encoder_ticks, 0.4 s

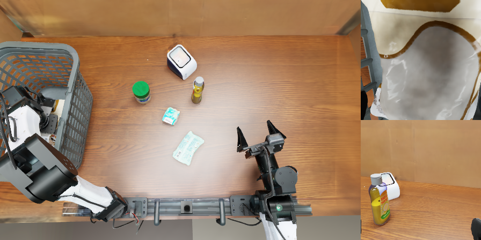R joints 3 0 0 -2 -8 -1, 242 -212 199, 98 20 0, 20 -98 1, 98. L joints 40 107 75 -41 -14 44, 290 537 82, 7 36 -93, -4 -93 -36, 97. Camera 29 34 896, 33 -1 -95, -2 -100 0
2081,2048,2053,2026,1952,2040,98,2506,3266,2902,1576,1893,2554,97

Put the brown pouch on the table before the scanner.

2081,2048,2053,2026,1952,2040,98,2495,3261,2868,1572,1900,2549,98
